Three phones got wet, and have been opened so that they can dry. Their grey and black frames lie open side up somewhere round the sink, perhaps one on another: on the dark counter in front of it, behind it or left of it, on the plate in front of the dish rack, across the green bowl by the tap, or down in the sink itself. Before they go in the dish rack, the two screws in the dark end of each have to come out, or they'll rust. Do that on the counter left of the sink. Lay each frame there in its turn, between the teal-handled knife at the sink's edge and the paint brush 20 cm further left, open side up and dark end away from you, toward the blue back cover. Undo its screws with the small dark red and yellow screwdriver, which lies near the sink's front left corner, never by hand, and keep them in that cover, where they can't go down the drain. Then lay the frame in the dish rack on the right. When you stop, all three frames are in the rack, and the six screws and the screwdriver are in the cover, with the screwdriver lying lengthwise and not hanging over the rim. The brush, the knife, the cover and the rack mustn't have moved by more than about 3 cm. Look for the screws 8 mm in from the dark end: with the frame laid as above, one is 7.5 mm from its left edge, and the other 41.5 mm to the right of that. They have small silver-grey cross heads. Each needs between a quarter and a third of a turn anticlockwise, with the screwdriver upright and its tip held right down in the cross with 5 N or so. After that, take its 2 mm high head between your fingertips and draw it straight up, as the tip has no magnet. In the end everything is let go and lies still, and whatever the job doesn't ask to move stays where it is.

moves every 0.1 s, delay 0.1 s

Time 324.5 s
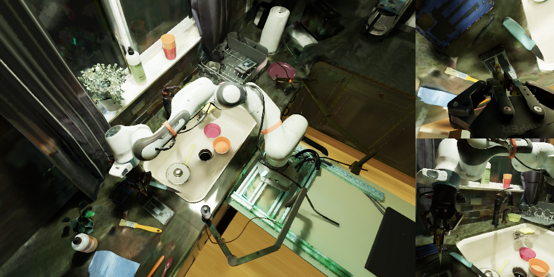C559 R424773340517592464595495531019e519693417

R489496493512527498490
R488496496513528499490
R488495499514528500490
R488496500513529500490
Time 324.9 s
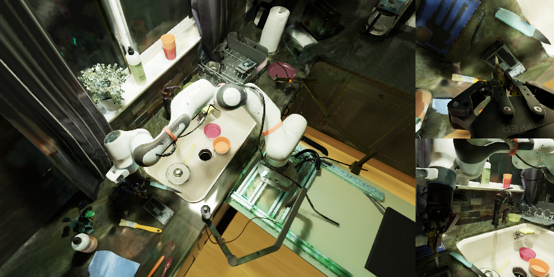C559 R422772336513594468599489506019e519691413

R488497501513529500490
R489497501512529501490
R489498502512529501490
R490498502511529502490
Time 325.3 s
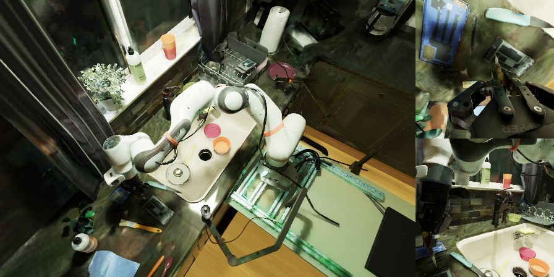C559 R420772334508596475597487479019e519687407

R490498502511529502490
R491498502511530503490
R491499503510530503490
R492498503510530503490
